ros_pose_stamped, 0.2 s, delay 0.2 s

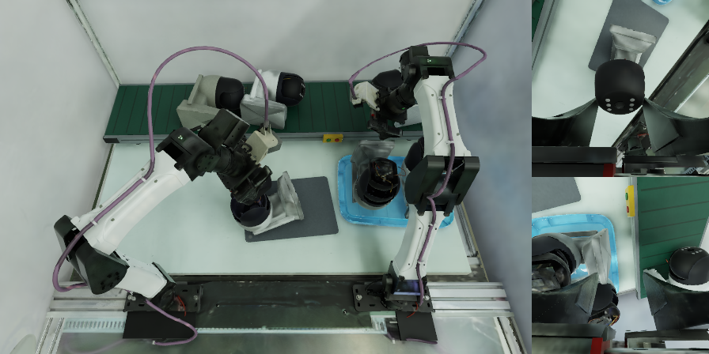R 434 -298 209, 23 35 -91, 97 -11 20, 76. L 228 75 240, 28 -46 -84, -84 -54 1, 73. Camera -175 8 951, 51 2 -86, 1 -100 -2
right_pose: {position: {x: 0.4338, y: -0.2977, z: 0.2087}, orientation: {x: -0.716, y: -0.664, z: -0.207, w: 0.050}}
right_gripper: {position: 0.0761}
left_pose: {position: {x: 0.2276, y: 0.0750, z: 0.2401}, orientation: {x: 0.841, y: -0.461, z: 0.245, w: 0.141}}
left_gripper: {position: 0.0730}

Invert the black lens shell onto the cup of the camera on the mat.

right_pose: {position: {x: 0.4160, y: -0.3074, z: 0.1964}, orientation: {x: -0.721, y: -0.668, z: -0.171, w: 0.068}}
left_pose: {position: {x: 0.2255, y: 0.0831, z: 0.2237}, orientation: {x: 0.835, y: -0.515, z: 0.186, w: 0.052}}
left_gripper: {position: 0.0322}
